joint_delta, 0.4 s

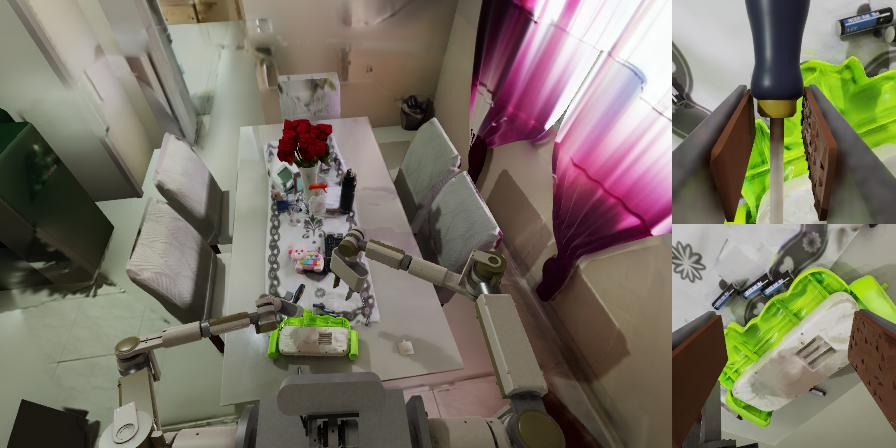R joints -4 86 -63 -82 -84 -71, 523 -49 195, -13 15 -98, -76 -64 0, 60. L joints 26 60 -103 -47 67 -56, 510 151 91, 36 -17 -92, -39 -92 2, 22. Camera -73 -2 1302, 64 -2 -77, -4 -100 0

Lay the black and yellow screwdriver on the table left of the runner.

R500500500500500500501 L568331432599505307482
